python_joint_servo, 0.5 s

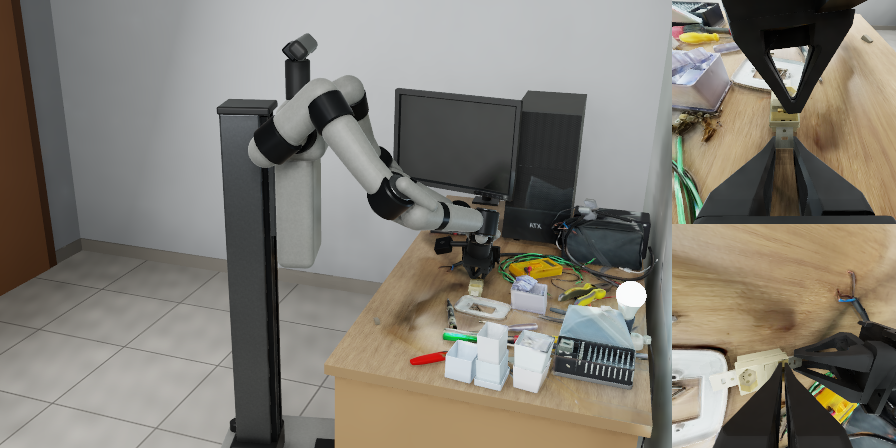R joints -41 17 -57 -72 -52 -42 -48, 477 58 46, -4 41 -91, 13 91 40, 2. L joints -16 28 -22 -65 3 -24 -80, 492 95 20, -12 -86 -50, -99 15 -1, 19. Torso joints 615. Base. Camera 324 -1732 829, -11 93 -34, 99 12 0
right.servo_j([-0.712, 0.300, -1.000, -1.252, -0.909, -0.729, -0.833])
right.gripper.move(0.002)
left.servo_j([-0.283, 0.482, -0.379, -1.128, 0.047, -0.415, -1.395])
left.gripper.move(0.019)
torso.move(0.615)
base.move(0.000, 0.000, 0.000)

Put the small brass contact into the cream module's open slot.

right.servo_j([-0.710, 0.294, -0.997, -1.242, -0.908, -0.736, -0.834])
right.gripper.move(0.017)
left.gripper.move(0.015)
